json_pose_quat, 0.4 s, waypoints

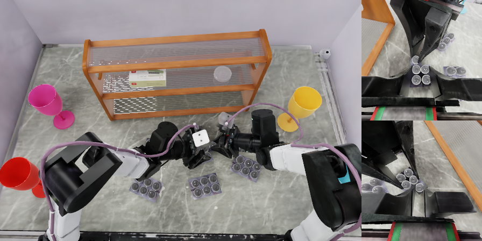R 320 -107 25, 27 85 -46, 95 -32 -2, 23. L 298 -78 26, 25 -90 -35, -96 -28 2, 50. Camera -4 -7 852, 44 1 -90, 2 -100 -1
{"right": {"position": [0.320, -0.107, 0.025], "rotation": [0.312, -0.695, -0.494, -0.418], "gripper": 0.023}, "left": {"position": [0.298, -0.078, 0.026], "rotation": [0.348, 0.660, -0.491, 0.450], "gripper": 0.050}}

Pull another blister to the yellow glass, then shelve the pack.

{"right": {"position": [0.336, -0.161, 0.062], "rotation": [0.245, -0.757, -0.401, -0.453], "gripper": 0.017}, "left": {"position": [0.297, -0.060, 0.081], "rotation": [0.329, 0.685, -0.468, 0.450], "gripper": 0.045}}
